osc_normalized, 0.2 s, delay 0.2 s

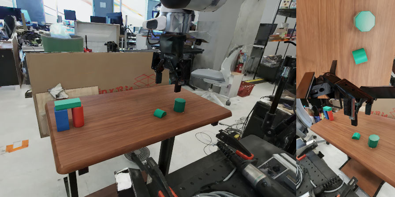R 524 -17 93, -1 -2 -100, -100 -9 2, 88. Camera 115 314 275, 77 -49 -40, -51 -86 8

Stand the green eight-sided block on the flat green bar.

[-0.010, -0.090, -0.037, 0.000, 0.000, 0.006, -0.99]
